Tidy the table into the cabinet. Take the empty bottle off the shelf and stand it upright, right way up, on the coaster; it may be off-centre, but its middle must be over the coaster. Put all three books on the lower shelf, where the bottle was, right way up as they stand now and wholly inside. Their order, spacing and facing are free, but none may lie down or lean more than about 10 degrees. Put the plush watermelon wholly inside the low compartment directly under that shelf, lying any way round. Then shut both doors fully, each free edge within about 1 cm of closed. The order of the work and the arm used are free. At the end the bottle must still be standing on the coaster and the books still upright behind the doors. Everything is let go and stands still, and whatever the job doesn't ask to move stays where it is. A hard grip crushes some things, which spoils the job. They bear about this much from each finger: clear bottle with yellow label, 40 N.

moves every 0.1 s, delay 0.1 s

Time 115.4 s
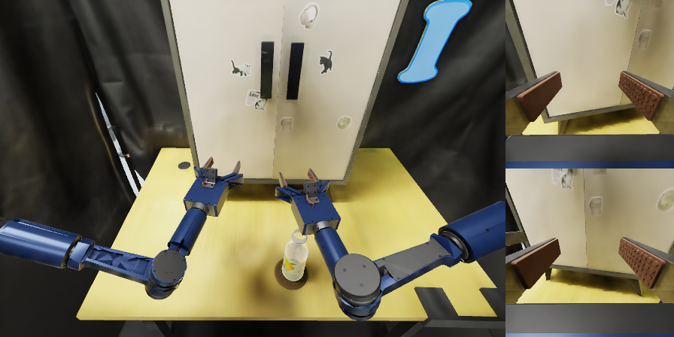C540 R525608375482501598598500518074 L478608388524500597597499476074 E500539

done
